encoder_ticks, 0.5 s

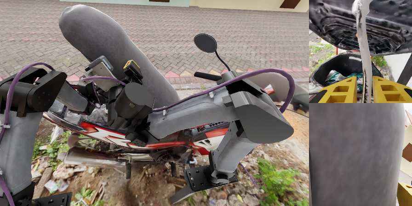R joints 70 101 57 71 69 -63, 286 20 329, 99 -2 17, -12 -80 59, 77. L joints -19 135 67 65 79 -8, 381 6 104, -14 -99 -1, -97 13 20, 13. Camera -84 4 561, 67 -22 -71, -20 -97 11
2840,3194,2702,2855,2828,1332,77,1829,3588,2810,2785,2945,1956,13

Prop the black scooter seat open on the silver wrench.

2840,3217,2707,2852,2826,1289,72,1839,3588,2818,2724,2939,2012,0
